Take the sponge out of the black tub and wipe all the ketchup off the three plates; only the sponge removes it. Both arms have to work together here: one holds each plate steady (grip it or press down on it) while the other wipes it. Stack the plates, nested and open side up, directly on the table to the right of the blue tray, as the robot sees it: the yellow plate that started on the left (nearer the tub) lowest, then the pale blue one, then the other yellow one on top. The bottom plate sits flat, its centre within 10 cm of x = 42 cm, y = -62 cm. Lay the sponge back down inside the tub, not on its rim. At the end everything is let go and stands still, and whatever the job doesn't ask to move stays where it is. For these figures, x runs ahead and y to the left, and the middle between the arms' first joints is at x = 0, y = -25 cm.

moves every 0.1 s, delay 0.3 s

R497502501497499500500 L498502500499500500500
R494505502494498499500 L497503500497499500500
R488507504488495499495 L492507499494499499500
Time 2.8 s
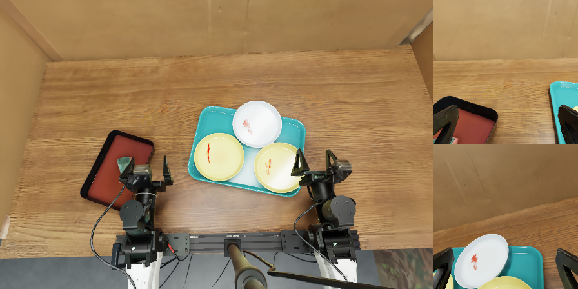C570 R567676307492504600595529507094 L444679303495510599600504504094

R484503505486493499495 L489509499491499498500
R481496506486492499492 L487507499489499498500
R479492507486492499492 L490502499489501498500
R478493508485491499492 L490497499490501499495
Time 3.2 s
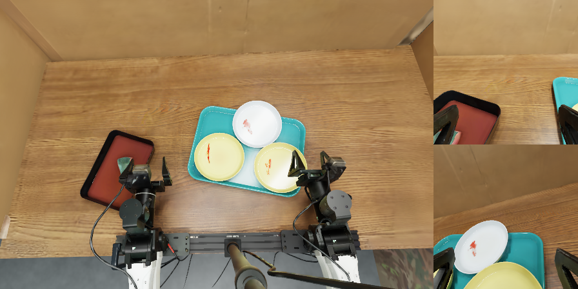C570 R565684308489518598596529506091 L442683303492516598600503507094

R478493509485491499492 L489496500491502499495
R477494509485491500492 L489498501490502500495
R475494510486490501492 L489498501490502500500
R475493511486490501492 L489498501490503500500
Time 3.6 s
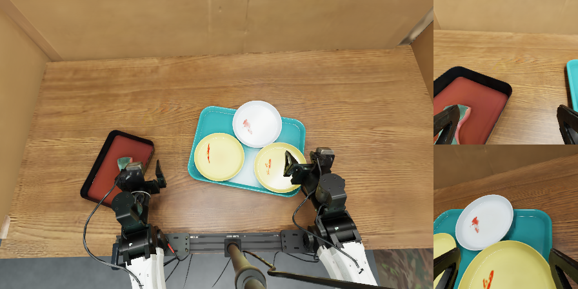C570 R559689309482542589596527507079 L436689302488533594599500512091

R474493511485490501492 L486497502490502500500
R473493512485490502492 L486497503490502500500
R473494512486490502492 L485498503490502501500
R473494513486490502492 L484498503490501501495
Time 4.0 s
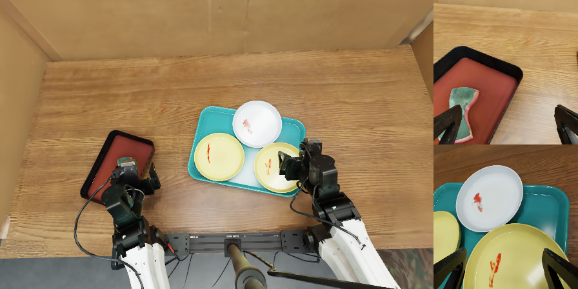C570 R553695311476564573596526509067 L431695300488549586599498515087

R472495513485490502492 L483498504490501501495
R472496514485490502492 L482498504491501501495
R471496515485489502492 L480499504490500501500
R471497514485489502492 L479500504490500502500
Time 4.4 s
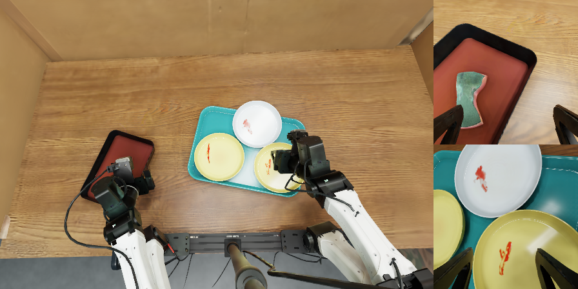C570 R547699312472580553596527510055 L427699299488563577598497517084

R471498515485488502492 L478500505490500502500
R471498515486488502492 L476501503489499502500
R473498515487489502492 L476500503490499503500
R477496513492491503493 L480497504493499504500
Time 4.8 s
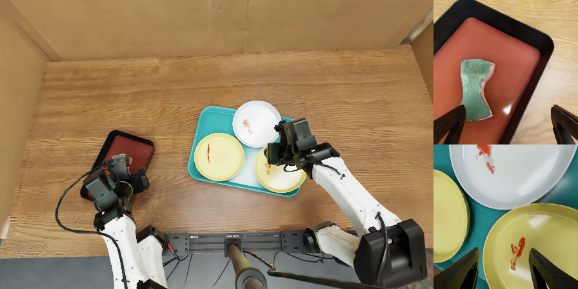C570 R541703313470591528595528511043 L422704298491575566598496519080

R479495513494492503492 L482494505496500504495
R481494511495493503493 L483494505497499503495
R482495511496494503500 L484495505497499503500
R484495510496494503500 L485494505497499503500
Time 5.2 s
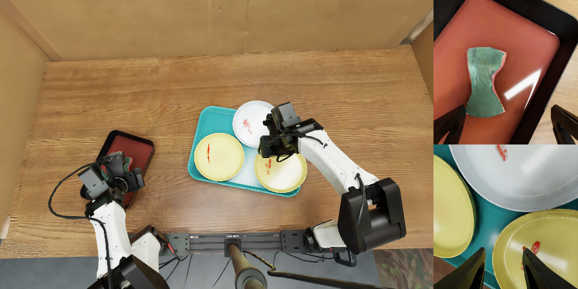C570 R535706315469595508595530513032 L418708298492583555598496521079

R485495510497495503500 L486493505498500503500
R485495511497495503500 L487493505499500503500
R485496509497495503500 L487493505499500503500
R486495509498495503500 L488493505
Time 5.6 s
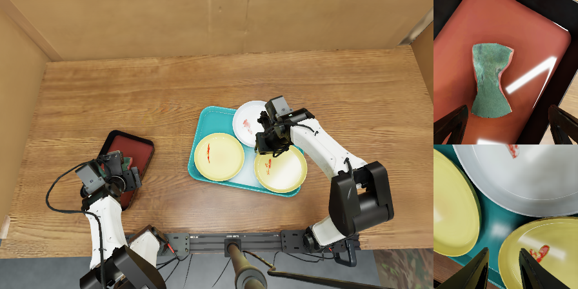C570 R532707316469595498594531514027 L416709297491586550598497522076

R488494508500496503500 L488492505
R490493508502497503500 L490491505
R491492508502497503500 L490491506501500503500
R492492507502498503500 L491491506
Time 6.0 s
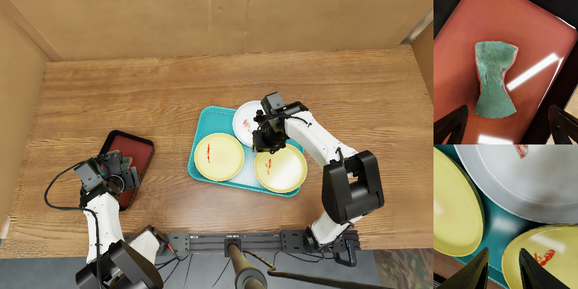C570 R530709317470595491594531515027 L415710297491588547598498522076

R492493507502498503500 L491491506
R493495505502498502500 L493492505
R496497503 L496496502
R498499501 L498499501
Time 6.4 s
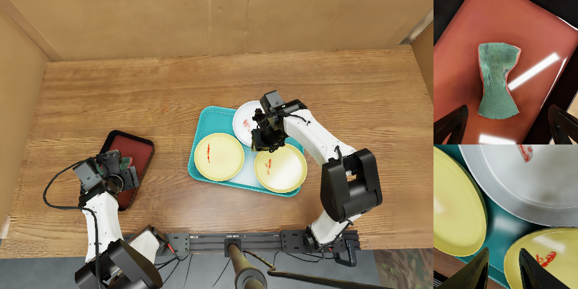C570 R529708318469595491593532516027 L414709298490588547598499522076

hold
hold
hold
hold
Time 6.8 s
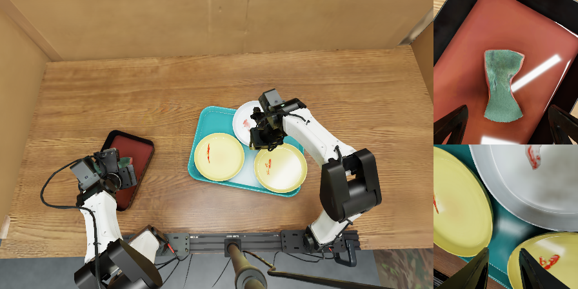C570 R528707319468594491593534518027 L413708298489587548598500522076

R494503499501502501500 L497502506501500501500
R488507498501504502500 L494504511502501501500
R482516496501506502500 L490512518503502502500
R481525490499509502500 L489518521504503503500
R486531487496508500500 L495525515502502502500
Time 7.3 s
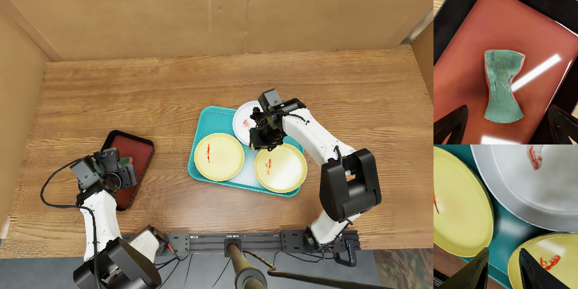C570 R526707319467594493592534519027 L412708299489587548598500522076

R492533487495507499500 L502530506
R497530489495505498500 L508530497498502498500
R500526489495504498500 L511529492497501497500
R502517491496504498500 L511520493497501498500
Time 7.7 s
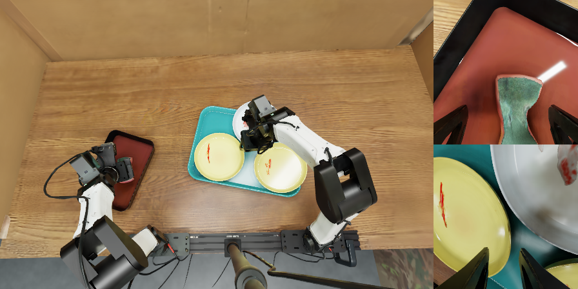C570 R519712320463593498591536518027 L406712307485584553598504521076

R503512492497504498500 L511514494498502498500
R504509493497503498500 L510511494498501498500
R505509493497503498500 L510510494
R505509493498503498500 L510510494498501498500
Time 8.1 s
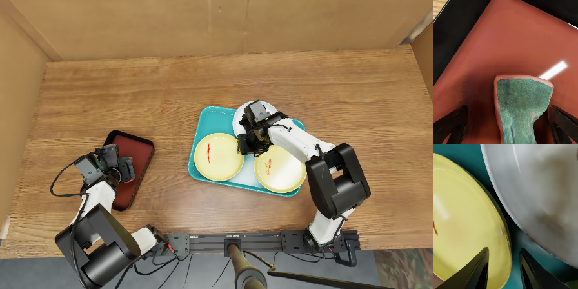C570 R517718319463593497592537515027 L406718307485584552598504522076

R505508493498502498500 L510510494498501498500
R505506495498502499495 L509508496499501498495
R503503498499501499495 L506504498499501499495
R502502499500501499492 L503502499500501499492
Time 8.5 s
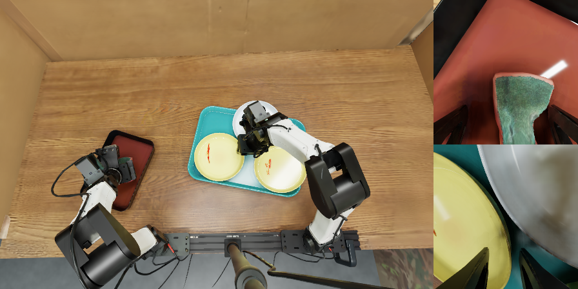C570 R517719318464593496592536514027 L407719306486584552598503521076

R502501500500501499492 L502501500500500499492
R502501500500500500492 L501500500500500499492
R501500501501500500493 L501500500500500500492
R500499501501500500494 L501500500500500500492
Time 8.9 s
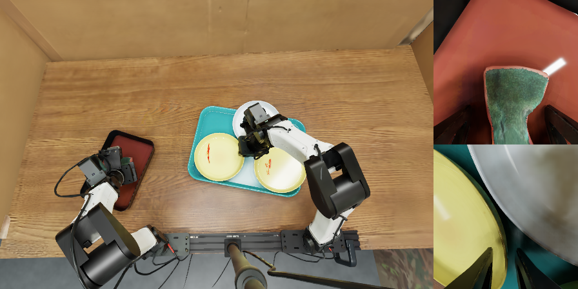C570 R518720317464593495593536512018 L408720305487585551598503520067

R500499501501500500495 L501500500500500500492
R500499501500500500495 L500500500500500500492
L500500500500500500492
L500499500501500500492
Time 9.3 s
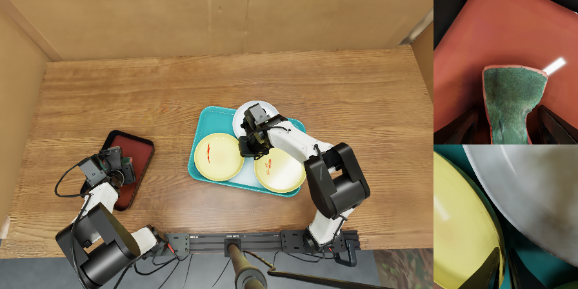C570 R518720317465594495593535512006 L409721305487585551598503520055

L500499500501500500492
R500498501500500500506 L500499500500500500492
L500499501500500500492
L499499501501500500492
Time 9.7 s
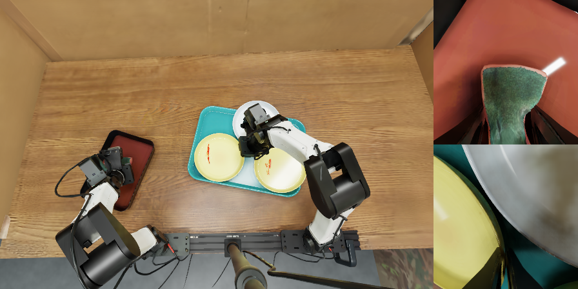C570 R518720317465594495593535512004 L409721305487585551598503520043

L499499501501500500492
L499499501500500500492
R499498501 L500499501500500500492
R499498502 L499499501501500500495
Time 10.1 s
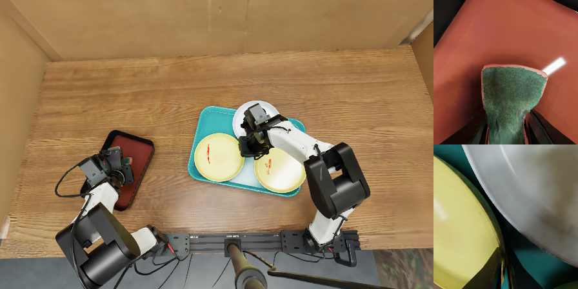C570 R518720317465594495593535512004 L409721305487585551598503520034

R499498502 L499499501501500500506
R499498502 L500489501
R499498502 L500480501
R499499502 L499465502
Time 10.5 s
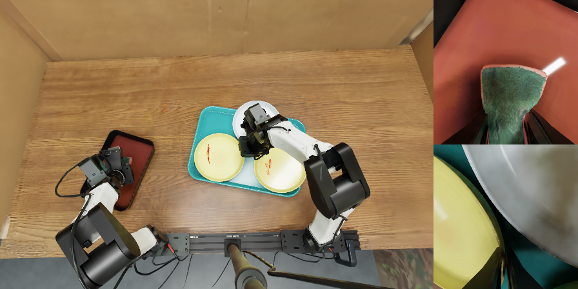C570 R518720317465594495593535512004 L409721305487585551598503520033

R499499501 L495453507503500502500
R499499501 L491450512505500503500
R499499501 L500452513505501504500
L512456511503502503500
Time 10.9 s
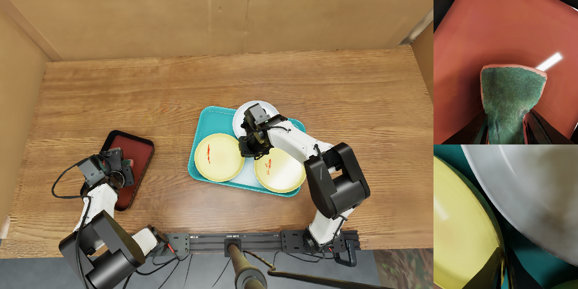C570 R518720317465594495593535512004 L411717302490588547598500520033

L515461510503502503500
L519472512504501503500
L526484511502501503500
L534492509500502502500
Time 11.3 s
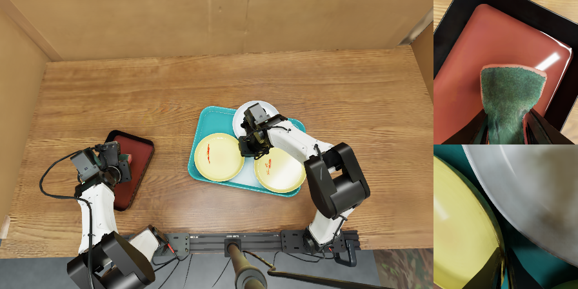C570 R518720317465594495593535512004 L414705304492587549599501516033

L522496504
L521500501499498502500
L527503500498498502500
L536505500498500502500
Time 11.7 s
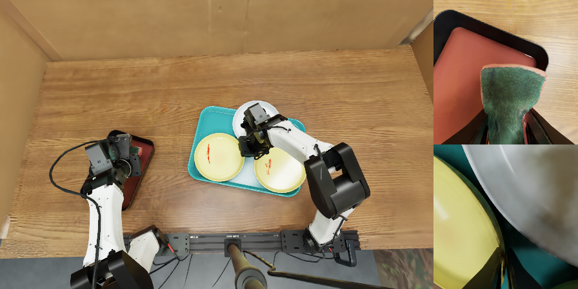C570 R518720317465594495593535512004 L425700309494585552600502509033

L522503499499498502500
L520503500499497502500
L524502502499498503500
L533503504499500502500
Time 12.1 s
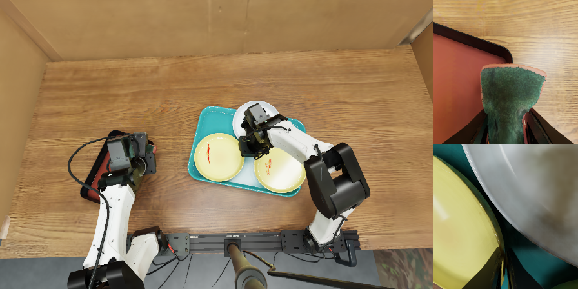C570 R518720317465594495593535512004 L437701310497586551600502503033

L520503503500497502500
L520503505500497502500
L525502507500498503500
L533503508499500503500
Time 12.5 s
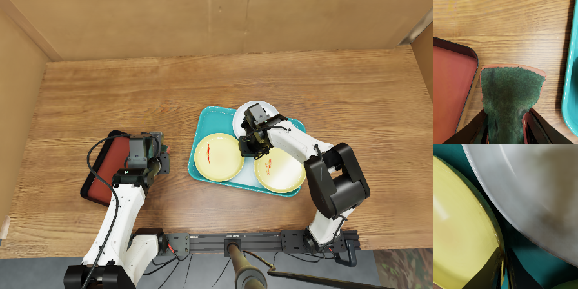C570 R518720317465594495593535512004 L448702311499587550600502498032

L520498510502498503500
L521492514504497502500
L527491516504498502500
L536493517504500502500
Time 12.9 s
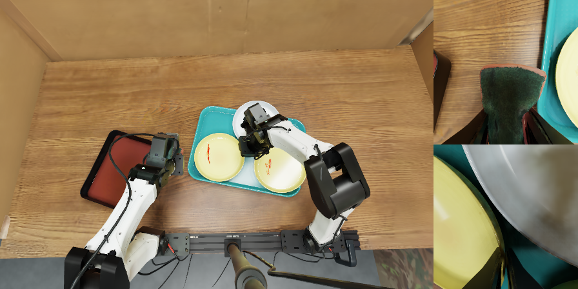C570 R518720317465594495593535512004 L459706310501589546600503493032

L524492515504498501500
L522492515504498501500
L522491515504498502500
L525493515504499502500
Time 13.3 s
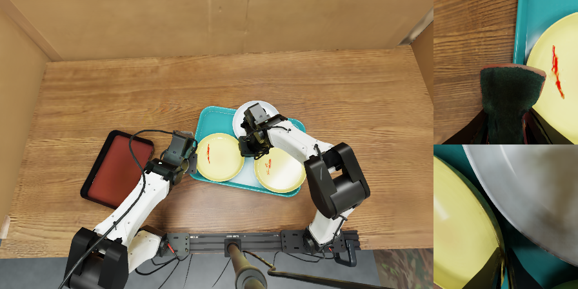C570 R518720317465594495593535512004 L469707312502589545599504489032

L521492514504499501500
L517492514504498501500
L511491513505498501500
L510491513505498501500
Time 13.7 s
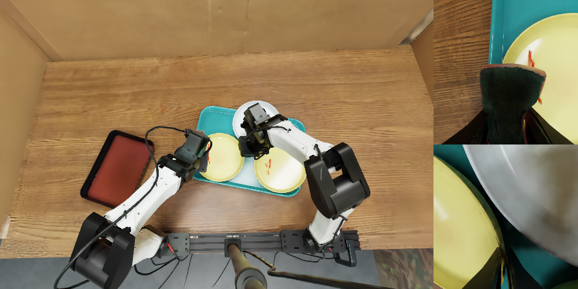C570 R518720317465594495593535512004 L478707313503589545599504486032

L508492512504498501500
L509492512504498501500
L509492512504498501500
L509492512504499501500
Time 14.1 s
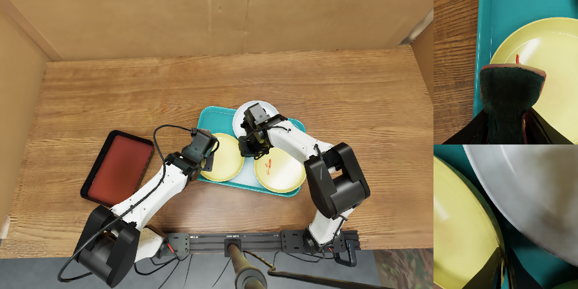C570 R518720317465594495593535512004 L482707314503589545599504485032

L510492512504499502500
L507491512504499502500
L504491511505498501500
L501491510504497501500
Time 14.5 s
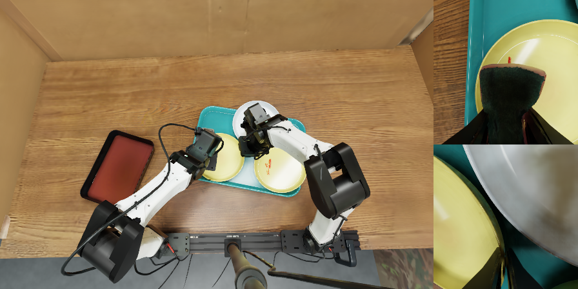C570 R518720317465594495593535512004 L485708314504590544599504484032

L500492509504497501500
L500492509504498501500
L500492509504498502500
L501493508504498501500
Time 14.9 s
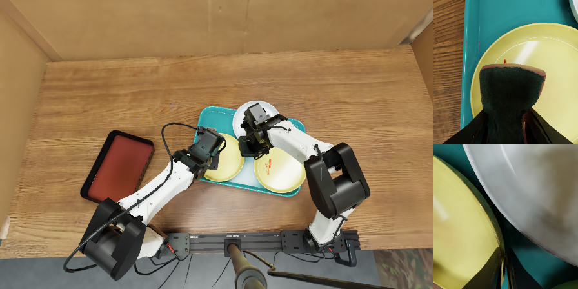C570 R518720317465594495593535512004 L486708315504589545599504484032

L501495506
L499499503
hold
hold
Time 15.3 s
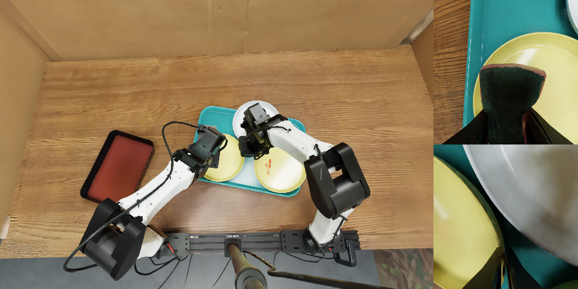C570 R518720317465594495593535512004 L486706317502588547599505485032

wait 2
L504508500500501499500
L507517501501501498500
L506531498499501498500
L501544491496500500500
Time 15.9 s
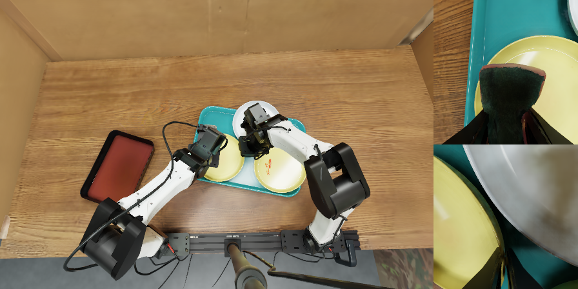C570 R518720317465594495593535512004 L486706318502587549599505486032

L495545485494500502500
L494539485494501502500
L496524495496501501500
L497517503496501501500
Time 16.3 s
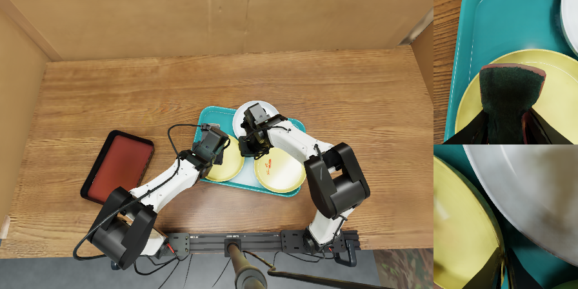C570 R518720317465594495593535512004 L490712321505585553599502487032

L497512501496501501500
L499507501497502500500
L497504492
L496505484
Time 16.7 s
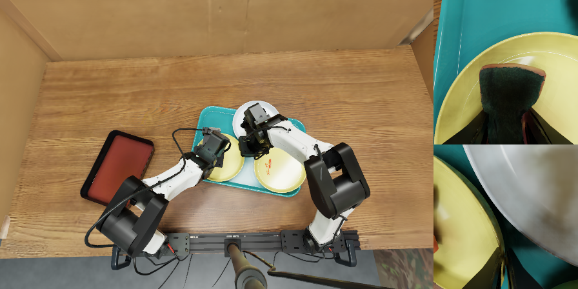C570 R518720317465594495593535512004 L490719321504586551599503487032

L494505476
L493506469
L493507473497501501500
L494508481
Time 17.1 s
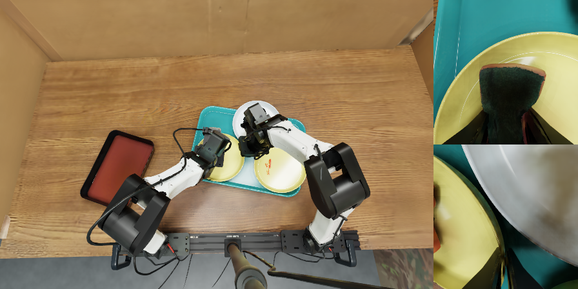C570 R518720317465594495593535511004 L490719321504586551599503487032

L495508494
L496507503
L497507511
L500506517
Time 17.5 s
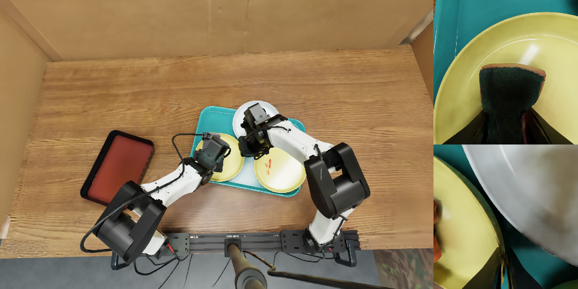C570 R518720317465594495593535511004 L489719317505586551599503486032

L498508511497501500500
L496509503497502500500
L494509490497502500500
L493509481497502501500
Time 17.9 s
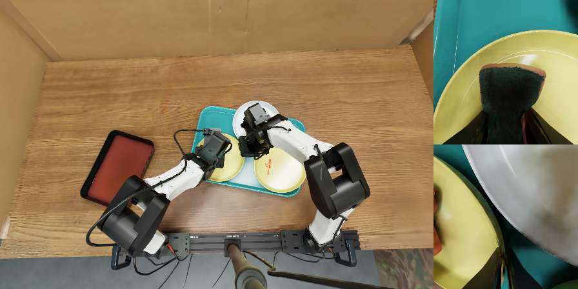C570 R518720317465594495593535511004 L490719321504586551599503487032

L493510481496502501500
L492509482496501501500
L492509484496501501500
L492510484496501502500
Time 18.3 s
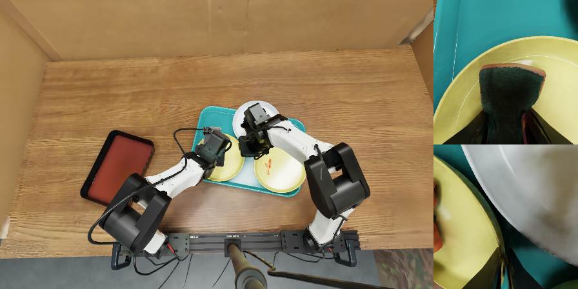C570 R518720317465594495593535511004 L490719322505585552599502487032

L492500485496501502500
L492490485496501502500
L492476488496501501500
L495463495
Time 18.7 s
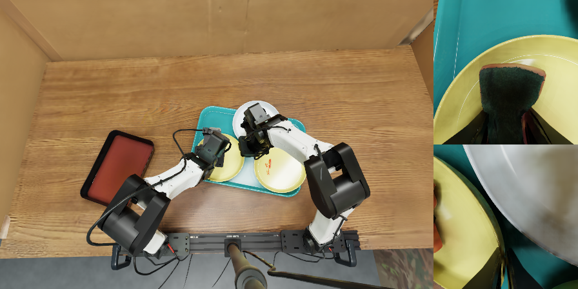C570 R518720317465594495593535511004 L490719321505585552599502487032

L500459503502501497500
L491464510505501495500
L475476509503501496500
L462484506
